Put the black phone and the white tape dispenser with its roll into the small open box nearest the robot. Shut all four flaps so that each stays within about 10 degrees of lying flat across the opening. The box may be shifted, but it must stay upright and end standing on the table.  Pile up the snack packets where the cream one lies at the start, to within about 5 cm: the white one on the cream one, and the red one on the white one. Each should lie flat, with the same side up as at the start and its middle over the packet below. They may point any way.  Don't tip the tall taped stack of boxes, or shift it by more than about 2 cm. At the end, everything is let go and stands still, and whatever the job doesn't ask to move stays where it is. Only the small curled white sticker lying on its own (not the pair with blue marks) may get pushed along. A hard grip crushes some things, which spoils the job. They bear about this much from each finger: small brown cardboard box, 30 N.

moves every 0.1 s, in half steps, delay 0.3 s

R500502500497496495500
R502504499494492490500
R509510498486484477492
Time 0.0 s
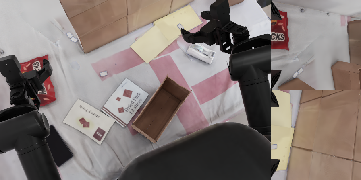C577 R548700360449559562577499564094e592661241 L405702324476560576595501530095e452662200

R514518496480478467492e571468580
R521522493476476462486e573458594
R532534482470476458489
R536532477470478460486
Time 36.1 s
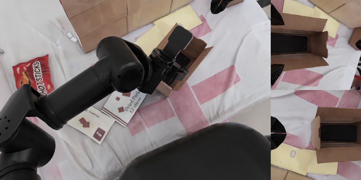C577 R571688363483596480423500564000e610608303 L532688318536583544577500436079e442628250

hold
L501498502502498501500e502504499
L503488511505498497500e504512493
L507478521507496491500e504524485
L501466532510492486500e507536477
L488462542513488485500e507546469
L465462550512484487500e509552461
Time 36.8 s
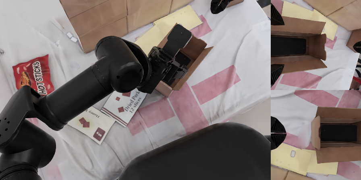C577 R571688363483596480423500564000e610608303 L531685321536580547579501438079e443630248

L436468557512476487500e511556453
L404478558512468489500e511560445
L369498550509462492500e514560437
L338518537504456495500e513558431
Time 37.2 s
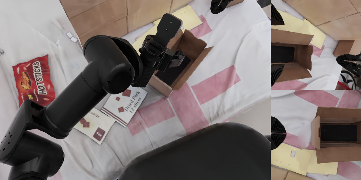C577 R571688363483596480423500564000e610608303 L523677332536572560585501448079e444639241

L309542514498452499500e514554427
L290562486491450504500e516550423
L284578455486448504500e518544424
L289584430484448506500e516538423
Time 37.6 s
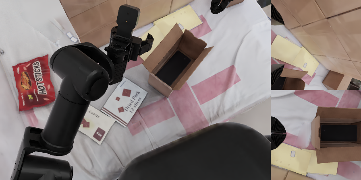C577 R571688363483596480423500564000e610608303 L490679341517568571597502476079e447650228

L305588405481452507500e514532427
L330578395481458507500e515524434
L363566398483466508500e511518445
L401550416486476504500e510512459
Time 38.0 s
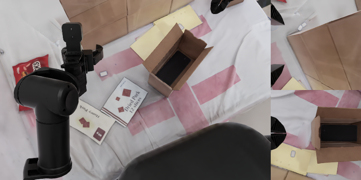C577 R571688363483596480423500564000e610608303 L446695329487575564599507512079e450658215

L444530447491486502500e507506475
L479512477496494501500e503502490
L499504496
hold
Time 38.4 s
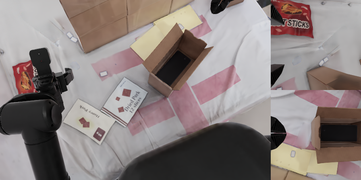C577 R571688363483596480423500564000e610608303 L424705312473580553595513529079e451661206

hold
hold
R487522482
R472542465
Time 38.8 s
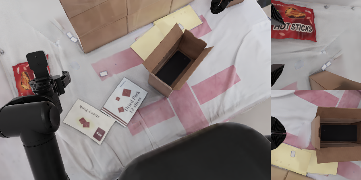C577 R571688363483596480423500564000e611608303 L423705311472581552595514529079e452661205

R471560456
R476564462
R480554467
R478540469
R476518468
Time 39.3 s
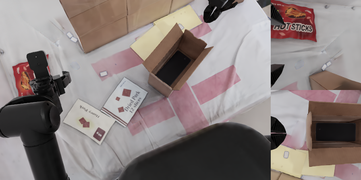C577 R565698357483597480423500564000e612610301 L423705311472581552595514529079e452661205

R473502463
R472498465
R471500463
R473512463
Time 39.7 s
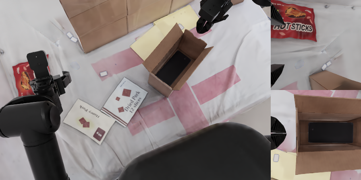C577 R560703350484597480423500564000e614612299 L423705311472581552595514529079e452661205

R473522463
R477528464
R478530467
R484516477
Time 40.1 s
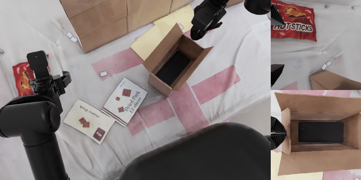C577 R554705344483597480423500564000e616612298 L423705311472581552595514529079e452661205

R488502482
R475462470
R463428454
R422412415e525486484
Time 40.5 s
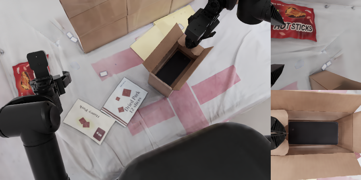C577 R551708339483596480423500564000e617612297 L423705311472581552595514529079e452661205

R396416383e511502491
R396444375
R415466397
R424490403
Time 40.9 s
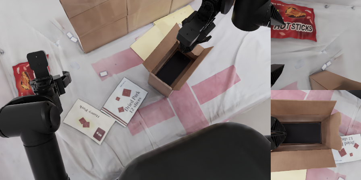C577 R538694323484597480424501565000e619611296 L423705311472581552595514529079e452661205

R420504400
R437524415
R454538437
R480552467
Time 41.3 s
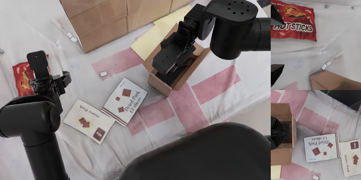C577 R521690304483597480424500565000e613616297 L423705311472581552595514529079e452661205

R496558486e490534485
R521542521e513512485
R535522539
R537508552
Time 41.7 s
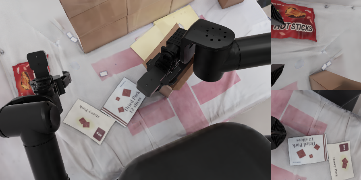C577 R515700296483597480423500564000e608623298 L423705311472581552595514529079e452661205

R534506543
R531512538
R530522540
R529526535
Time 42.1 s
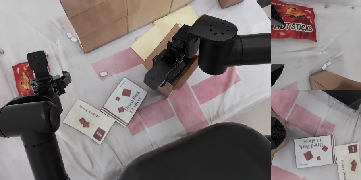C577 R521703303483596479423500563000e611622296 L423705311472581552595514529079e452661205

R528528533
R517516519
R508506509
hold
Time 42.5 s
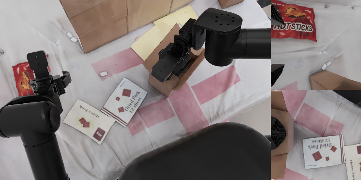C577 R526707309483596479423500563000e613621295 L423705311472581552595514529079e452661205

hold
R520472524
R539442546
R550420535
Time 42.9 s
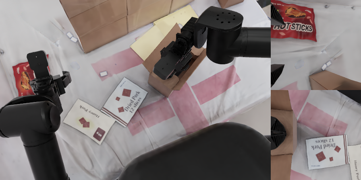C577 R527708310484596480423500564000e615619295 L423705311472581552595514529079e452661205

R552418498
R566442467
R580466458
R585498449
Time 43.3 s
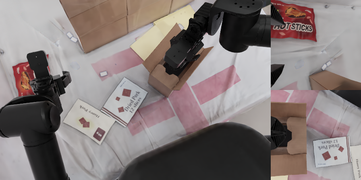C577 R537695314484596479423501564000e622611292 L423705311472581552595514529079e452661205

R583514449
R566540457
R546556469
R523564486
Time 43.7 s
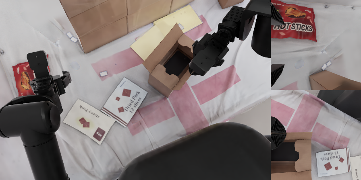C577 R553692305483597480423499564000e633600285 L423705311472581552595514529079e452661205

R509566498
R489542509
R481520515
R471498527
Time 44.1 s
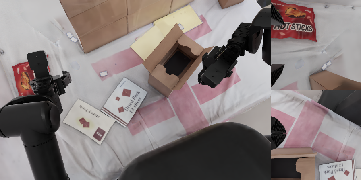C577 R558704302483597480423500564000e635599283 L423705311472581552595514529079e452661205

R465486534
R457478540
R454476543
R457488542e473536515
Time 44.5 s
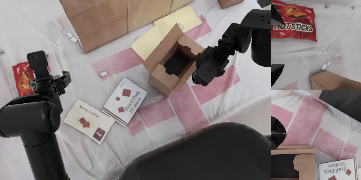C577 R553705306484596479423501564000e631605286 L423705311472581552595514529079e452661205

R460502538e471540513
R464512531
R468514531
R473516528
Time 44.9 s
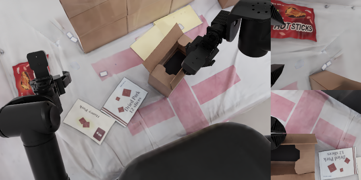C577 R544703313484596479423501563000e625611289 L423705311472581552595514529079e452661205

R476522524
R483516516
R488508511
R488474511
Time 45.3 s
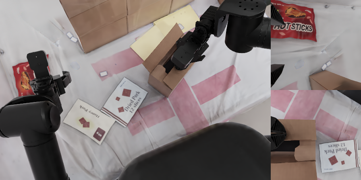C577 R539707318483596480423500564000e620617292 L423705311472581552595514529079e452661205

R488444511
R476420533
R467416549
R436440578
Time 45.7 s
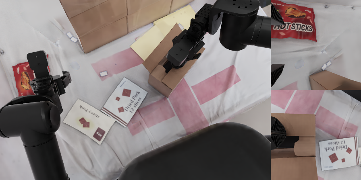C577 R536703320484596479423501564000e617618294 L423705311472581552595514529079e452661205

R416466599
R419494593
R432512585e404526531
R458540559e423526515
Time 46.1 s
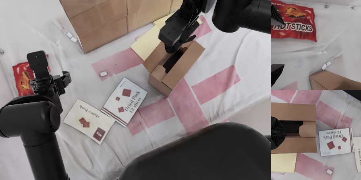C577 R525691333484596479423501563000e608618299 L423705311472581552595514529079e452661205

R471554542
R493576523
R500588506
R510566494
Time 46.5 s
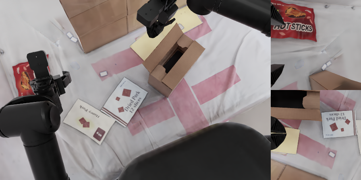C577 R514698346483596480423500564000e591623304 L423705311472581552595514529079e452661205

R511536491
R521510485
R534504474
R532494476
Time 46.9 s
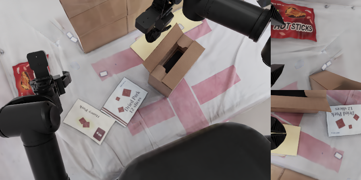C577 R515710346483596480423500564000e588627303 L423705311472581552595514529079e452661205

R521484479
R522472481
R524462480
R533466472
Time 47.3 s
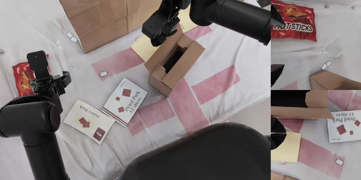C577 R520709342484597480423500564000e595626302 L423705311472581552595514529079e452661205

R540474463
R544492463
R538502467
R533510470
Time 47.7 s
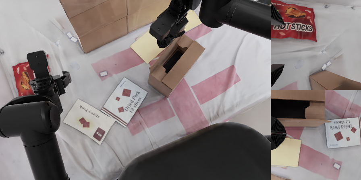C577 R527703336484597480423501564000e604623299 L423705311472581552595514529079e452661205

R530512473
R527518477e524504480
R527522479e520506481
R518516482
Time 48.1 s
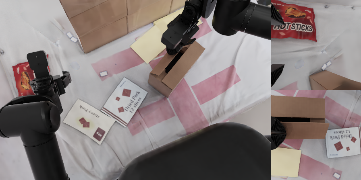C577 R534705330483596480423500564000e612621296 L423705311472581552595514529079e452661205

R513508489
R505502497
hold
hold
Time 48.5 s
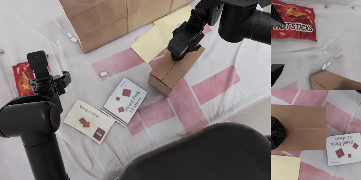C577 R538708327483596479423501564000e615622293 L423705311472581552595514529079e452661205

hold
R503496497502500501520
R507494496502500501520
R508498494500500500529
R505500495500500500519
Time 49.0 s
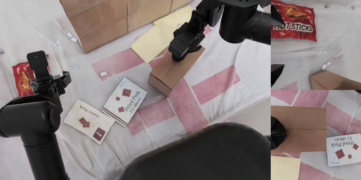C577 R539708326483596480423500564002e616621293 L423705311472581552595514529079e452661205

R503502497500500500511
R502506499
R500508500
R500510500
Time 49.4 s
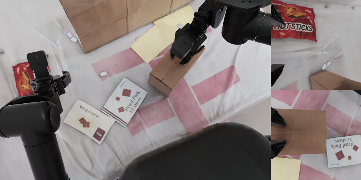C577 R540708326483597480423500564031e617621292 L423705311472581552595514529079e452661205

R501510498
R501512498
R501512498
R501510498
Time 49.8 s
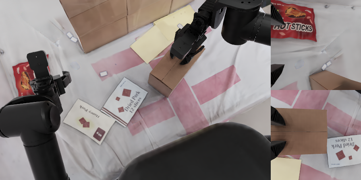C577 R540709326483597480423500564031e617621292 L423705311472581552595514529079e452661205

R501510498
R501512498
R500500500
R500500500
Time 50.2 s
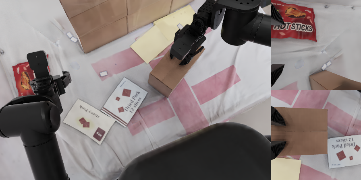C577 R540710326483597480423500564032e617622292 L423705311472581552595514529079e452661205

R500500500
hold
R501494498
R501486498
R486464492498506501500
R471444485495512503500
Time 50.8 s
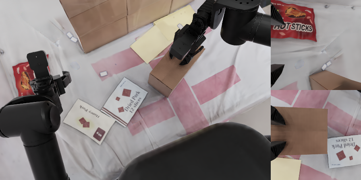C577 R539710326483597480423500564033e617621292 L423705311472581552595514529079e452661205

R429462463493520509500
R397490444493526510500
R383514423490526512506
R382522425492524512506
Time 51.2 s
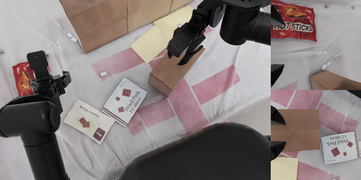C577 R533702323479596479430500571033e615623292 L423705311472581552595514529079e452661205

R386530424492524512508
R386534424492524512505e433582466
R390540425492524512506e430582455
R388540426492526514500
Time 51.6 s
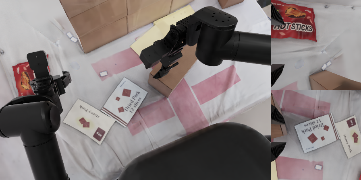C577 R509706309467592480445498584038e606634290 L423705311472581552595514529079e452661205

R394544433492526512505
R394548433493526510500
R396552433493526510505
R396554433492526512500
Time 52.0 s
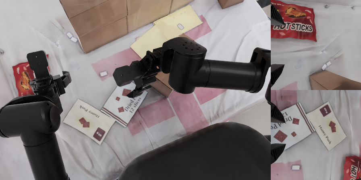C577 R485714295454587484462497592044e591649280 L423705311472581552595514529079e452661205

R402560437492526512500
R402564435492526512500
R420564444493524510500
R435564452493522509500
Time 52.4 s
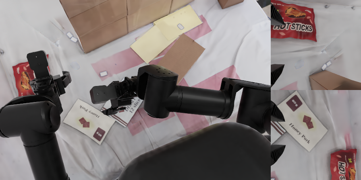C577 R463725283443582491480498598048e575658266 L423705311472581552595514529079e452661205

R464552473496516507500
R484538483496510505500e488498499
R499522498500506500500e500498515
R501508502
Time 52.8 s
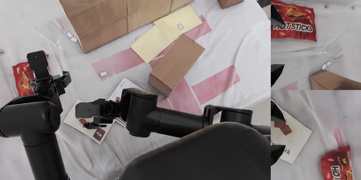C577 R448735273436577497495500600048e564662254 L423705311472581552595514529079e452661205

hold
hold
hold
R501508498
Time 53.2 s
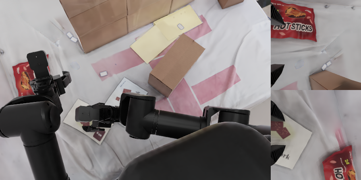C577 R448738273435576499498500600048e563662253 L423705311472581552595514529079e452661205

R500518500
R498522499
R498520499e496496522
R501516498e499494527
R506518502
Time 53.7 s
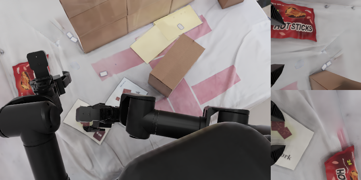C577 R448741274436577499498500600048e562661254 L423705311472581552595514529079e452661205

R508514502
R508512500
R510510494499496498500
R511510491499490498500
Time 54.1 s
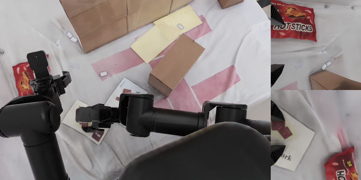C577 R447742273435576498497500600049e562661257 L423705311472581552595514529079e452661205

R511510482499484498500
R512510479501482498500e504490537
R511512484501488496500e503490534
R511512491503488497500
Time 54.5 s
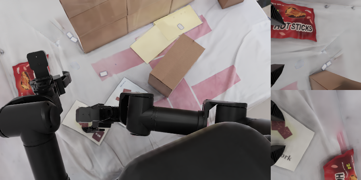C577 R447742272435575494491500600049e562660259 L423705311472581552595514529079e452661205

R510512486501486496500
R513512483499484496500
R513512485499486498500
R512512487501488498500
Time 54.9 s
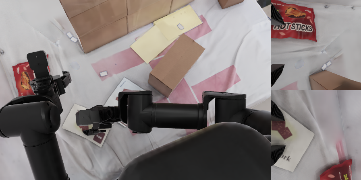C577 R447742269435575488482500598049e562659264 L423705311472581552595514529079e452661205

R513512491501492496500e499494516
R512512495e501496513
R511512499
R511512499
